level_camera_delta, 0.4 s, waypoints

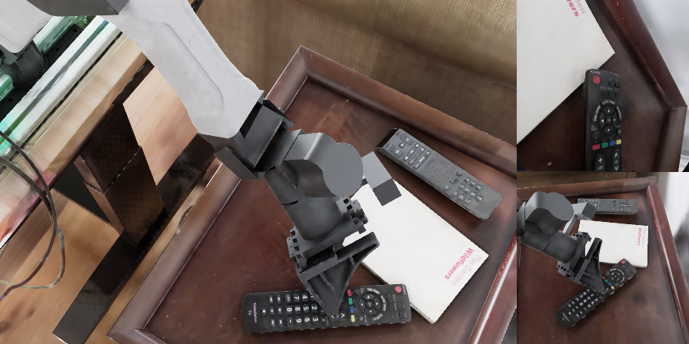R 85 753 160, 51 62 -59, 5 -71 -70, 51. Camera 1025, 0 92 40, 100 0 0

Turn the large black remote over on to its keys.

R501502489502499499502
